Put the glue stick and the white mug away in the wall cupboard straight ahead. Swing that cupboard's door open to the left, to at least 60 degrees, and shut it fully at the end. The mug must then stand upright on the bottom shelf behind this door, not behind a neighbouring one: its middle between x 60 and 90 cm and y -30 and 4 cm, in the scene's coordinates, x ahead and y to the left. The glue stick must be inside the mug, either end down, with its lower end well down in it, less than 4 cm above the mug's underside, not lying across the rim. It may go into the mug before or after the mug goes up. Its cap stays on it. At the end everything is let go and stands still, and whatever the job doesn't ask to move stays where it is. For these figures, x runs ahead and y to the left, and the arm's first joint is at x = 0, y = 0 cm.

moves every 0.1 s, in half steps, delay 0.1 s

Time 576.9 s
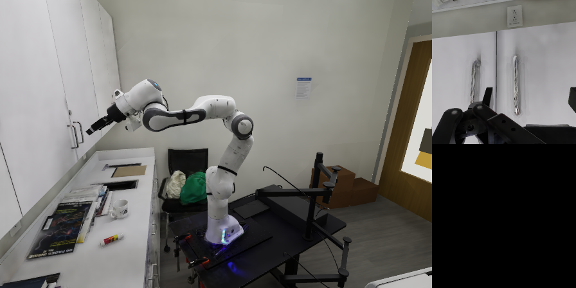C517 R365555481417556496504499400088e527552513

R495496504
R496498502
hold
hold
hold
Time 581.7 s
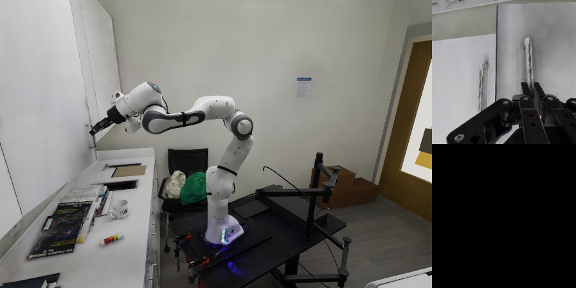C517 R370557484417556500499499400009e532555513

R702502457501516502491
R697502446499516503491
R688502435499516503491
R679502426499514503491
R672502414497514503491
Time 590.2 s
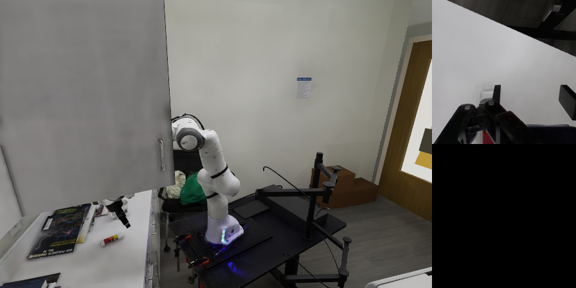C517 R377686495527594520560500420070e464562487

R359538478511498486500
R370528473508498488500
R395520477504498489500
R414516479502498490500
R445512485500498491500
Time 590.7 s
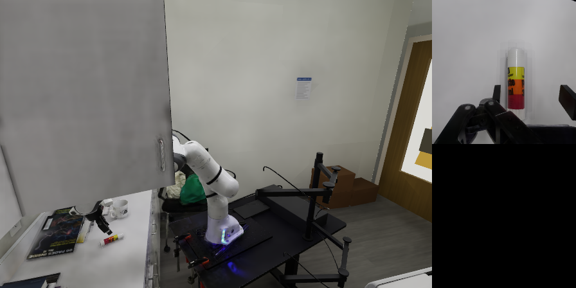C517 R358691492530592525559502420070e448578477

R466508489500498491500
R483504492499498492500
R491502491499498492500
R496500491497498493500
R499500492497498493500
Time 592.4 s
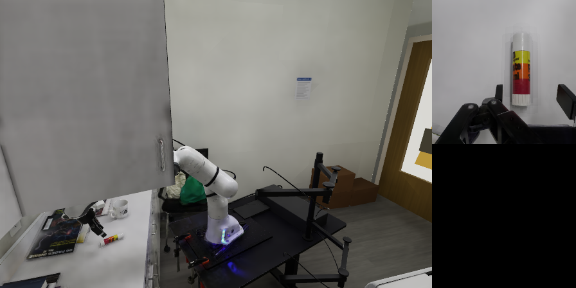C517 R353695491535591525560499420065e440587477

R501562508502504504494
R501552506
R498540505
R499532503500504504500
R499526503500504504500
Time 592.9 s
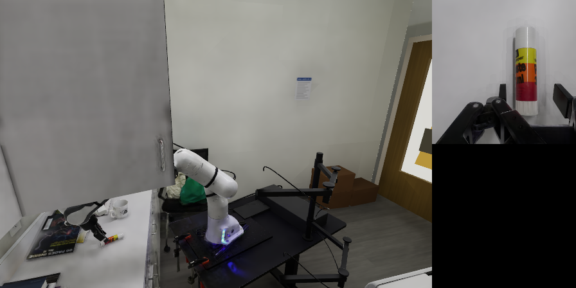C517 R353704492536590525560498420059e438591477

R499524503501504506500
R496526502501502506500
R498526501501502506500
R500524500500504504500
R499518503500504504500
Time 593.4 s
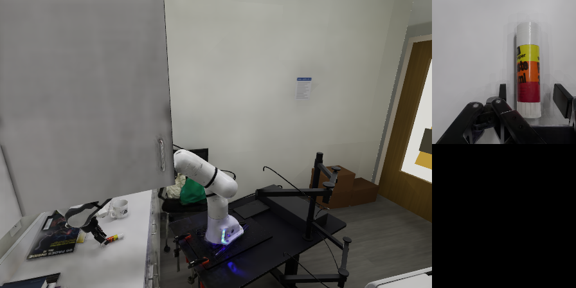C517 R353707492536590525560498420059e437593477

R499512503501504506500
R497508503501504506500
R498508501501502506500
R498506501501502506500
R503506501
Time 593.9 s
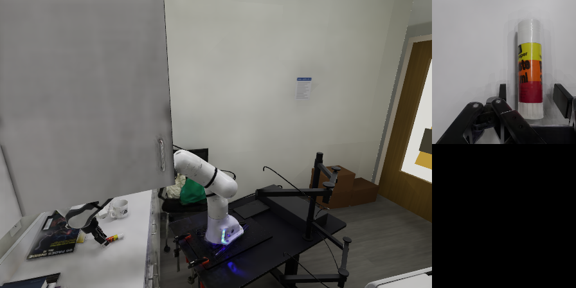C517 R353709492535590524559499420059e437593477

R504502500
R504498500
R504494498
R504492498
R504492498
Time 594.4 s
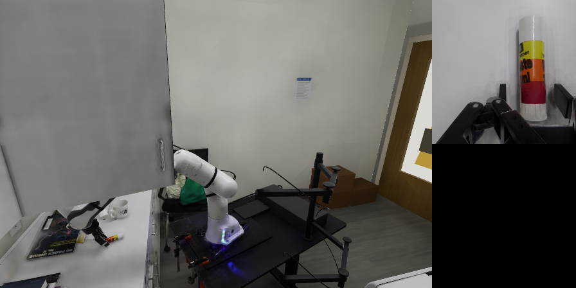C517 R353710493534591524558500419059e437593477

R502494499
hold
hold
hold
hold
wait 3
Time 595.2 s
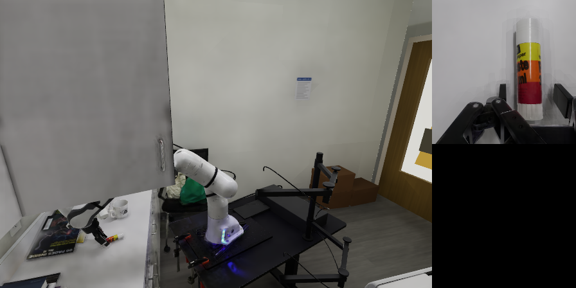C517 R354709492534591524559500419059e438592477

hold
hold
R498502501502500499460
R498502501502500499460
R500502500500500500460
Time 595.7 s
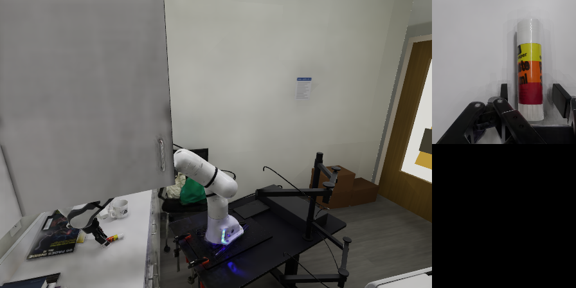C517 R353709492534591524559500419051e438592477

R500502500500500500460
R500502500499500498464
R500502500499500498471
R500502500499500498472
R500502500499500498472
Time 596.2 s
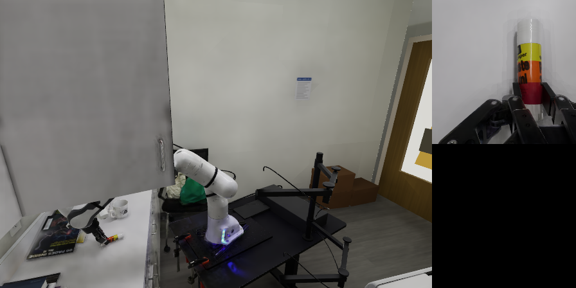C517 R353709492534591525559500419029e438591477

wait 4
R501490508497500503490
R504478518493500510490
R508458533486500517490
R517436547479500527490
R530408561470498535490
R544386568462498541490
R551376576455498546490
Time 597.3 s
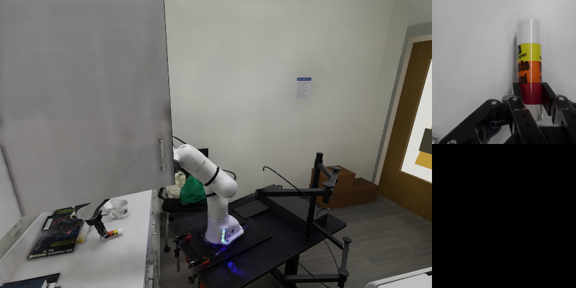C517 R351703501522596519559503419029e443583482

R558374579452496550490
R553384584451494553490
R546394587451492553490
R531408593452490554490
R517418597454488554490
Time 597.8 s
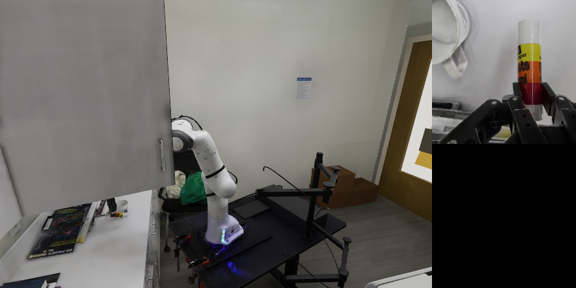C517 R354682521489599490560498420029e460561501

R504426606457488555490
R495430610459488556490
R488436606462488552490
R487438598465488549490
R480442582471490544490
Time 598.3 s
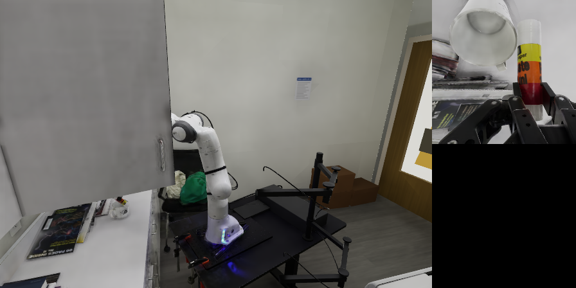C517 R353673541464586465565496424029e466557513

R476448572476490539490
R475464553483492530490
R477476541486494524490
R482488523493496514490
R485494511498496510490
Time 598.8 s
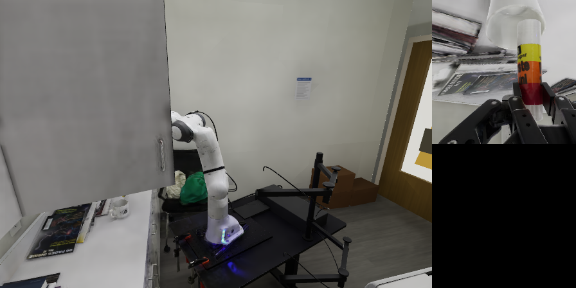C517 R351665554450571451568498427029e465558520

R488496503499498507490
R491494500499498507490
R494494501499500507490
R495492504
R498494505
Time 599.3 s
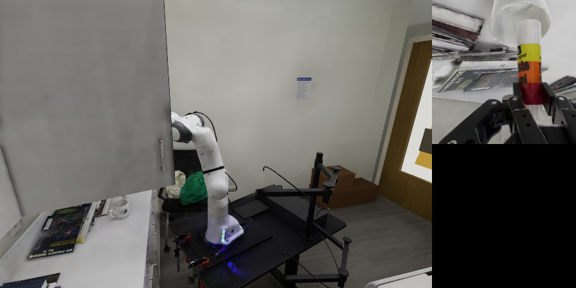C517 R350665554449570450569498428029e464559520

R500496504
hold
hold
hold
hold
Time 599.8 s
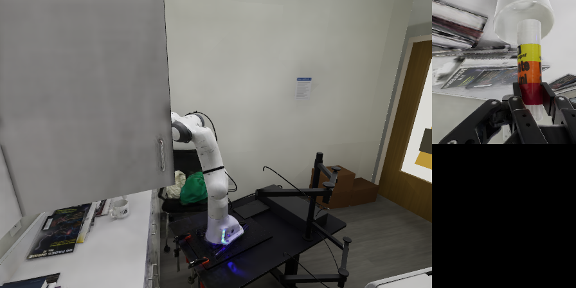C517 R349664555448569450569500428029e464559521

R491508489
R480516480
R468538473
R457558469
R464580483
R474590496505502496490
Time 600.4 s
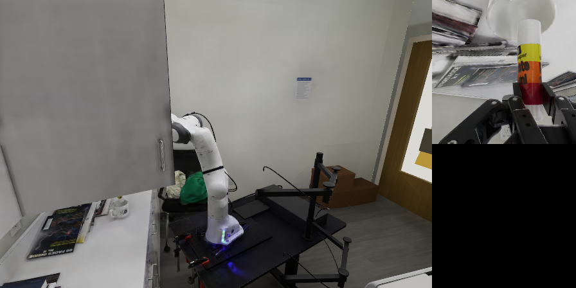C517 R345669549448567448570498428029e460561520

R486578508507502497490
R491568515505502498490
R494554516506502499490
R494544516
R496538515
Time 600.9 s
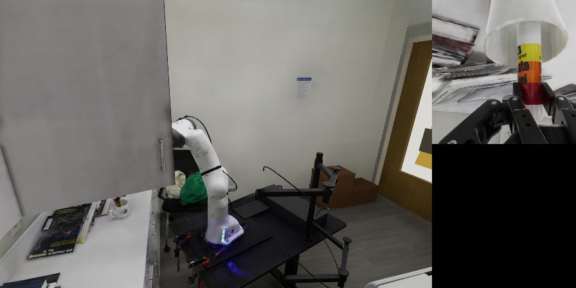C517 R344681549449568448570498428029e454566520

R495534513
R494524511
R496522511
R496522511
R496524511
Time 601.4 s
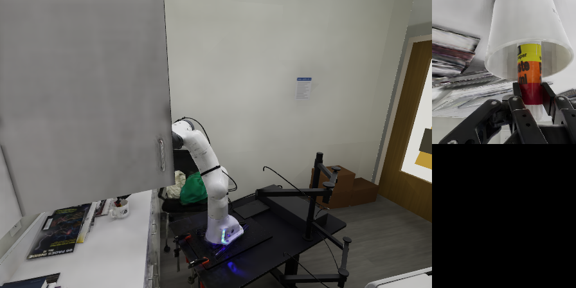C517 R344685549449568448570498428029e451568521

R496526511
R496524511
R496518511
R496512511
R495508509
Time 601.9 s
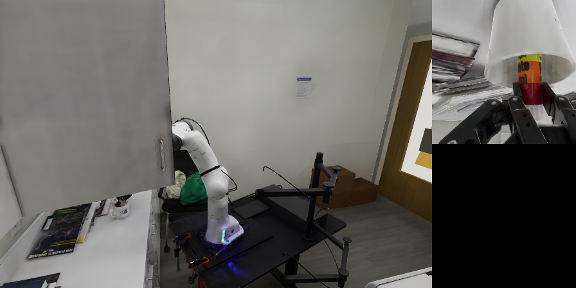C517 R345688549449568448570498428029e450569521

R495506509
R496506506
R500506504
R501504502
hold
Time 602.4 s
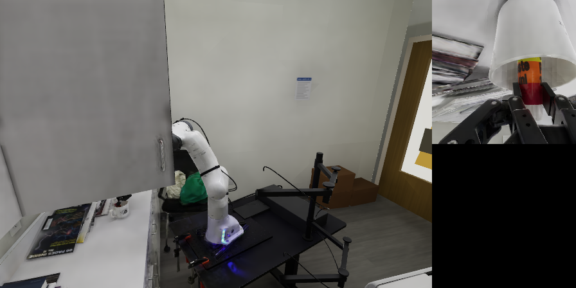C517 R344689550448569450569499428029e449570521

hold
hold
hold
R500498500500500500514
R500498500500500500514
R500498500500500500514
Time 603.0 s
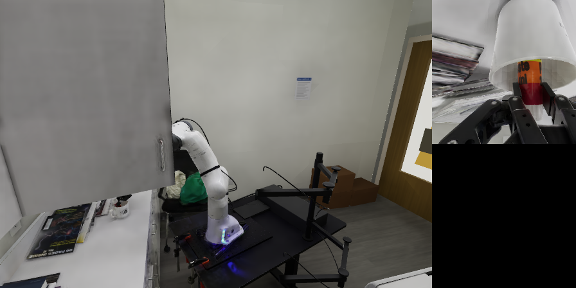C517 R344689551448570450569500428036e449570521

R500500500500500500507
hold
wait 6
R514490511
R525480522
R544464530
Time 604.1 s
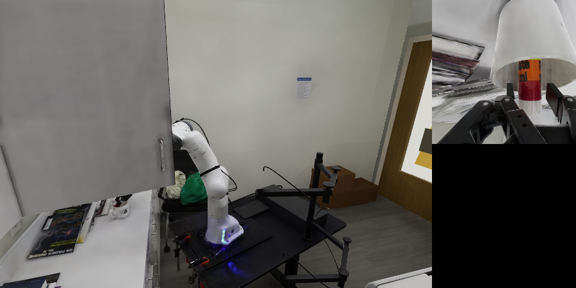C517 R344689551448570450569500427043e450569522

R562450536499498503500
R566456496497496512491
R568466456495494522491
R554478445495496518493
R539500436494496516500
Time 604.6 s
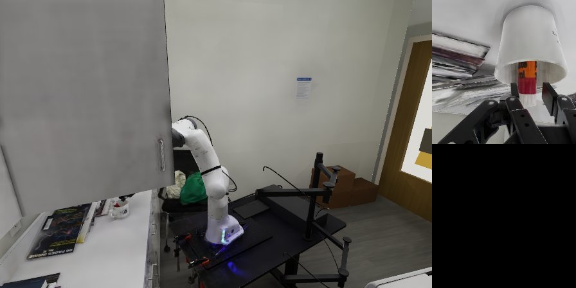C517 R350685555444567451568504427034e454566523

R527512442497496512500
R517512455498498510500
R511518466499498507500
R505520478
R502522486
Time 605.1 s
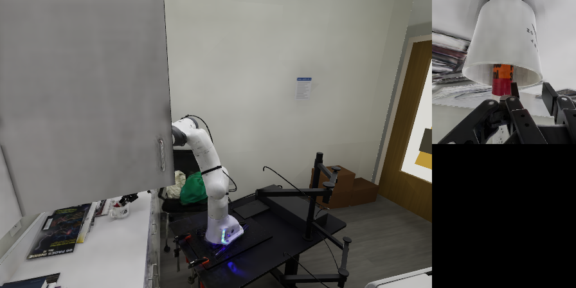C517 R353688547440561449569507428034e456564522

R502522490
R501522493
R499522494
R498522495
R496522495
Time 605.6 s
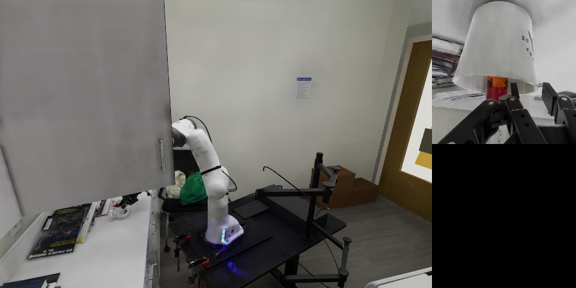C517 R353691545440561449569508428034e454566522

R494518496
R493512499
R494506501
R495504502
R495502502
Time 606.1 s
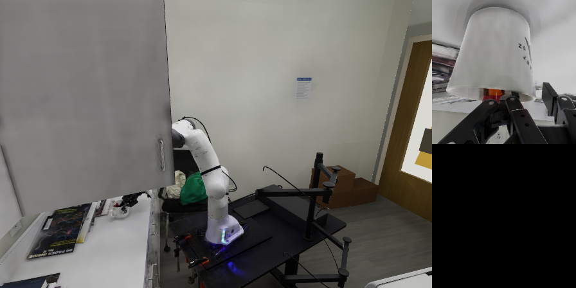C517 R353693544440561449569507428034e453567522

R495502502
R496502502
hold
hold
hold
hold
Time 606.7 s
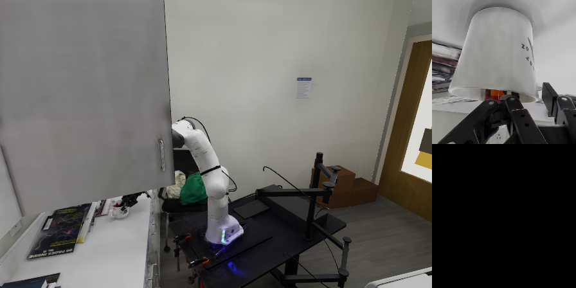C517 R352694544440561449569508428034e452567522

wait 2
R500500500500500500467
R500500500500500500467
R500500500500500500470
R500500500500500500480
R500500500500500500490
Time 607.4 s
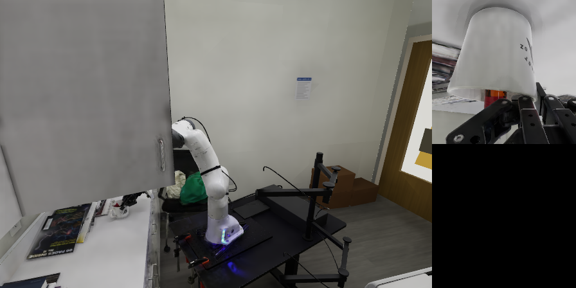C517 R352694544440561449569508428009e452567522

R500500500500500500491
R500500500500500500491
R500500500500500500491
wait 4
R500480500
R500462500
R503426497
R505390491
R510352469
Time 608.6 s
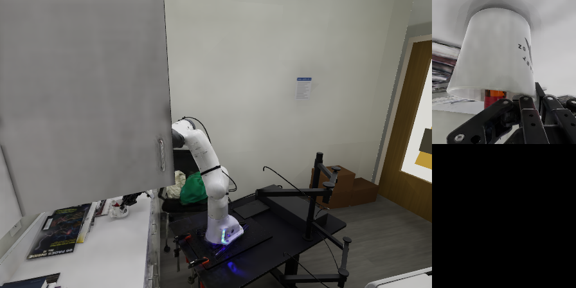C517 R352692545440562449569508428009e454566522

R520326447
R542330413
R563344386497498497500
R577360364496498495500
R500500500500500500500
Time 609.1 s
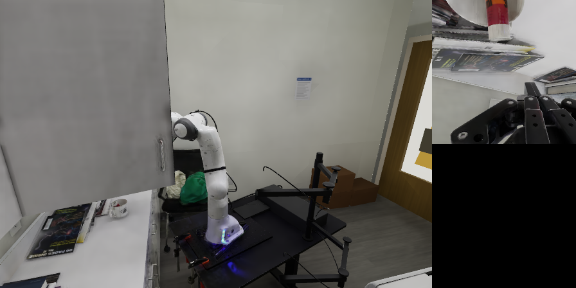C517 R351665535439561449569511429000e470556518

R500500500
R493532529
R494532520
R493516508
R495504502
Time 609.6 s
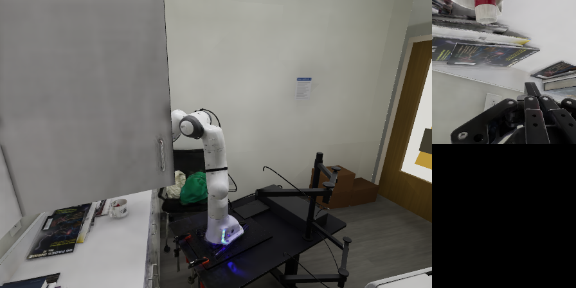C517 R352662532438561450569511428000e476553516

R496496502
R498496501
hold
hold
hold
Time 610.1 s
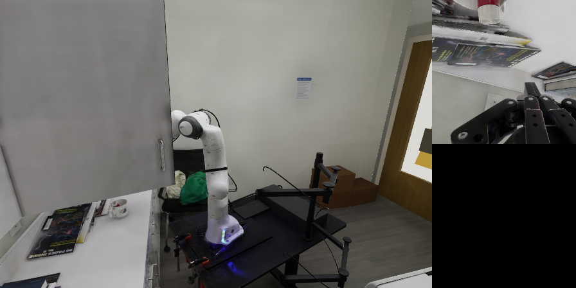C517 R352662533438561450569511428000e475554516

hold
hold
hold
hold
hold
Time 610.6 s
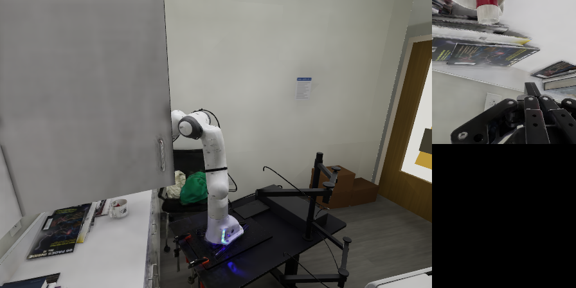C517 R352662533439561449569511429000e474554517

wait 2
R497508512497500499500
R494514525497500497500
R486528548493502494514
R480540568491504491508
R471554592488506488513
R465566608486508484500
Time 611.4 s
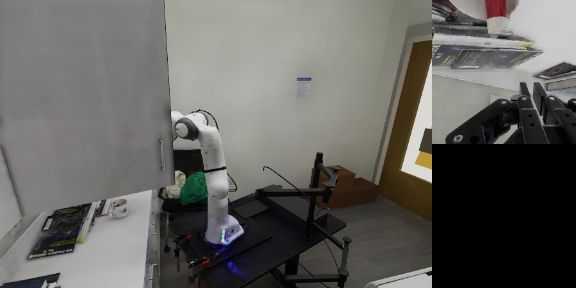C517 R350666540439560448568507427010e468557519

R461572614485508481513
R459576615485508481507
R462570600485506481510
R465562588487506482505
R471548568489504485506
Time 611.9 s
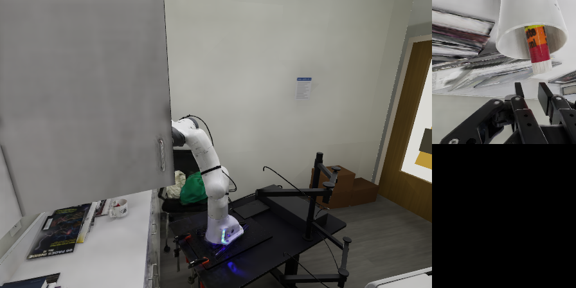C517 R345676559440560447565497424026e455566525

R477536552492502486500
R487522530493502490500
R494512516496502491500
R498504505497500493500
R503500501495500494500
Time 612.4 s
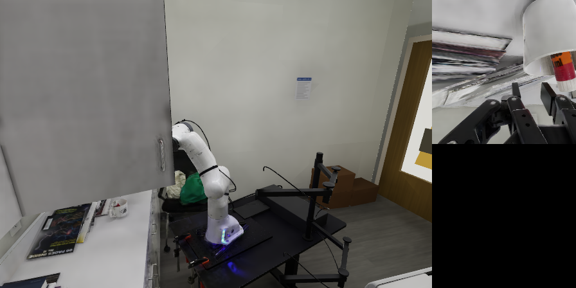C517 R341682566442560446564493423031e447574529

R504498500495500494500
R505500502495502494500
R505500502
hold
hold
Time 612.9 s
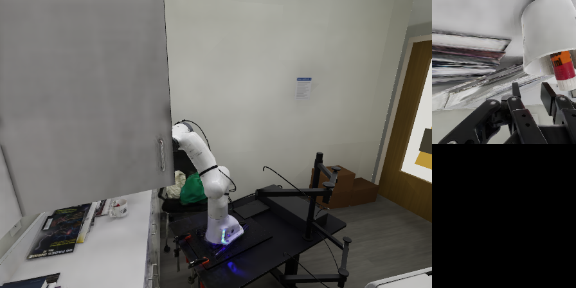C517 R341682567443561445563490423031e447574530

hold
hold
hold
hold
hold
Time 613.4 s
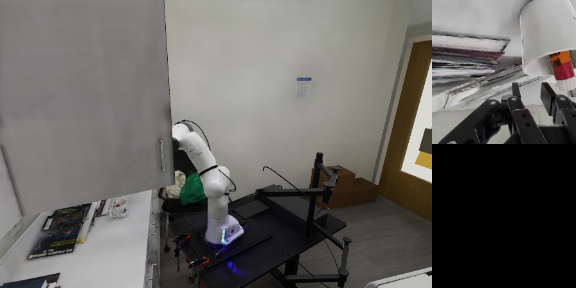C517 R341682566443561445563489423031e447574530

hold
R493506490
R486516478
R481530473
R480542476
R481540487
R480540496505504502500
R481536502506504504500
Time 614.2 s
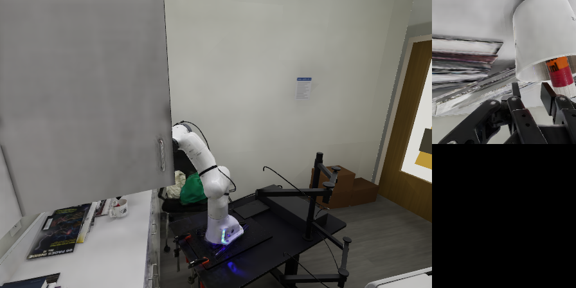C517 R340686561445561443564487424031e446576530

R482532504506504504500
R484528503506502504500
R484528503504502505500
R484526503505502506500
R485528505505502506500
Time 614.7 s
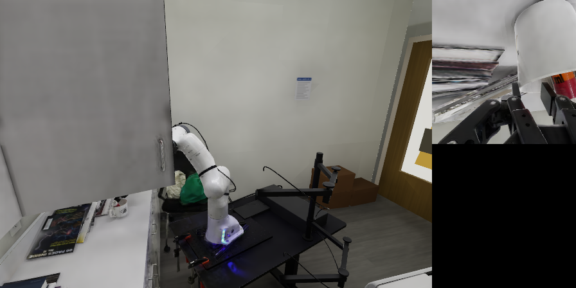C517 R339691560445561443564486424031e444578530

R486528504507502506500
R487522506506504504500
R488516508506504504500
R488510508504504505500
R488508508504502505500
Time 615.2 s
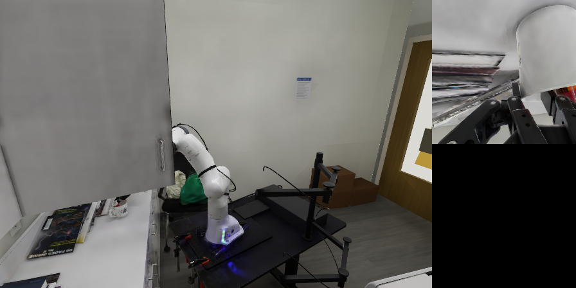C517 R338693560445561443564487424031e442580530

R490508507504502505500
R492508506504502505500
R495508504
R498504501
hold
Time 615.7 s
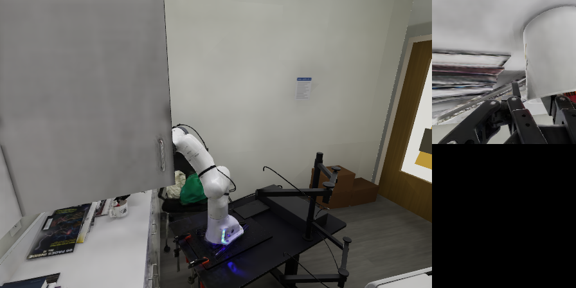C517 R337694561443561445563489423031e442580530

hold
hold
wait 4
R503498501500500500470
R502498499500500500470
R503498501500500500473
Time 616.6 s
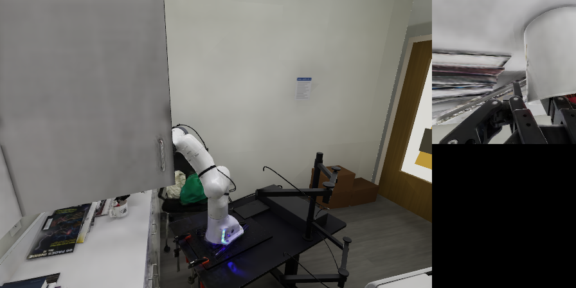C517 R337694561443561445563490423023e442580530

R503498501500500500483
R502498499500500500491
R502498499500500500491
R502498499500500500491
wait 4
R502492499
R502486499
R502468499
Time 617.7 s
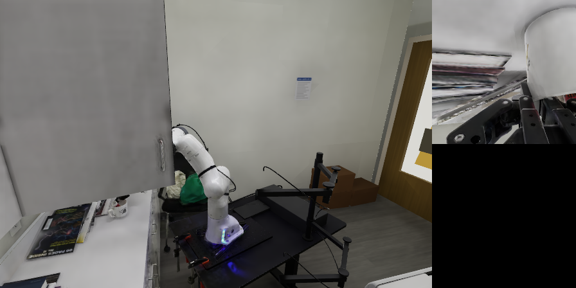C517 R337694561443561445563490423010e442580530

R501450497
R504426494
R508404488
R515380474
R521364460
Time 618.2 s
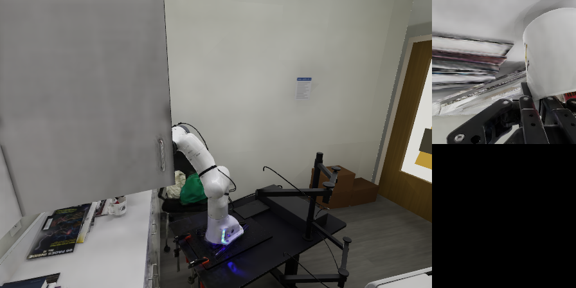C517 R336687562442561446564492423009e445576528

R534352434496500495491
R547348413496500495491
R557348393
R567348380497500497491
R573350375
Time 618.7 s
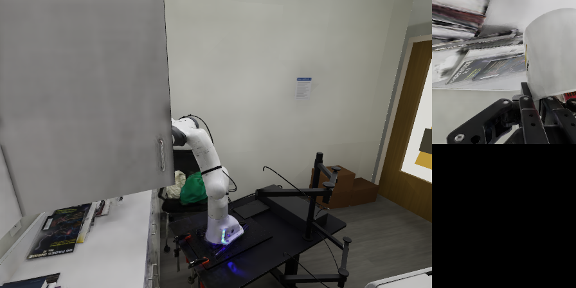C517 R339663550443561445565492424009e459563522

R577350373497500497491
R575350374
R573350375495498498491
R570348377
R564348379497498499491
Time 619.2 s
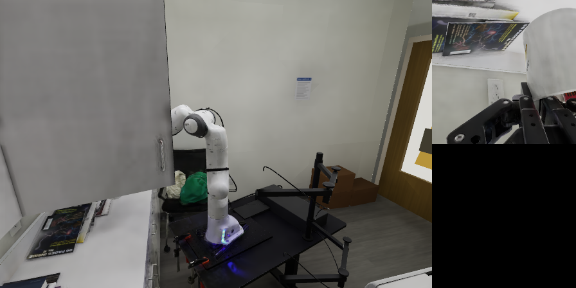C517 R349639528445561443566491426009e484551516

R559350382
R554350381500498500491
R549350384
R543350386500498500491
R535350388500498500491
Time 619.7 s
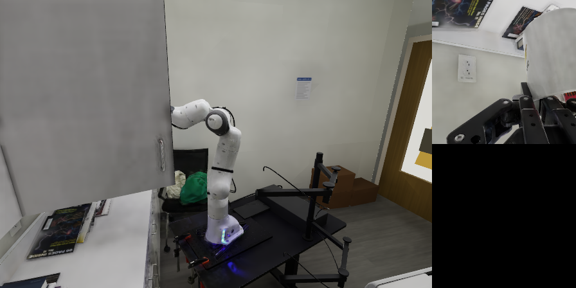C517 R358613504447561440569490429009e505549514

R529352388500496500491
R520350388501496497491
R514348389501494497491
R508346387500492496491
R505346388498492496491
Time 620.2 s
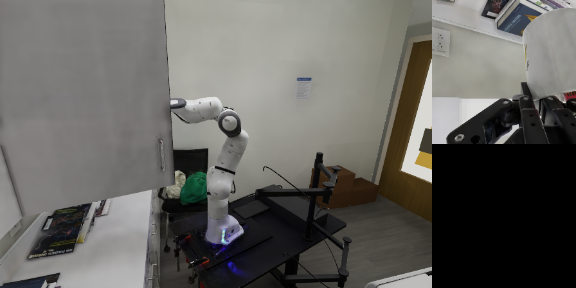C517 R364589482450560438573491432009e516549513

R503354394500492496491
R501362399500494496491
R497376411500494496491
R490388419
R486406434502496495491
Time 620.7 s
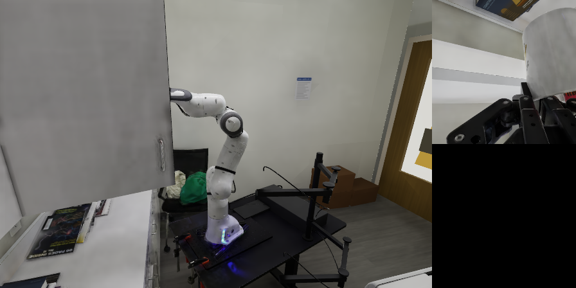C517 R368565462454560434577491437009e516549512

R483418442
R482434455
R482444464501500497491
R481460478
R484470488
